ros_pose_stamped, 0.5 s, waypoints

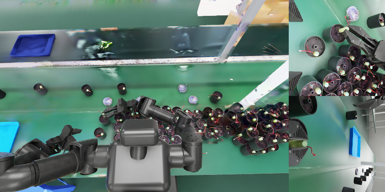R 347 268 102, -17 92 -36, 98 18 0, 15. L 167 353 174, 41 -40 -82, -69 -72 0, 97. Camera -101 -36 1227, 46 1 -89, -2 -100 -2
right_pose: {position: {x: 0.3467, y: 0.2685, z: 0.1017}, orientation: {x: -0.529, y: -0.631, z: -0.364, w: 0.436}}
right_gripper: {position: 0.0154}
left_pose: {position: {x: 0.1667, y: 0.3528, z: 0.1738}, orientation: {x: 0.884, y: -0.357, z: 0.279, w: 0.112}}
left_gripper: {position: 0.0974}

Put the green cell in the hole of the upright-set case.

right_pose: {position: {x: 0.3475, y: 0.2690, z: 0.0997}, orientation: {x: -0.527, y: -0.630, z: -0.366, w: 0.437}}
right_gripper: {position: 0.0000}
left_pose: {position: {x: 0.1668, y: 0.3529, z: 0.1737}, orientation: {x: 0.884, y: -0.358, z: 0.279, w: 0.112}}
left_gripper: {position: 0.0986}
